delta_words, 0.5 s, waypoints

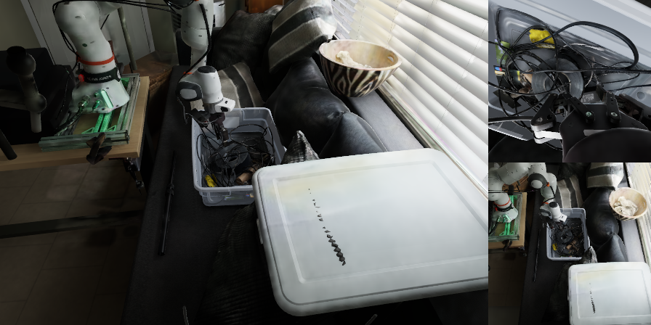R -103 841 1115, 13 99 -4, -46 10 88, 65. Camera 624, 0 66 75, 100 0 0

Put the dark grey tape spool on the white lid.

R right 12 down 10 near 3 tipnear 1 tipright 1 open 1
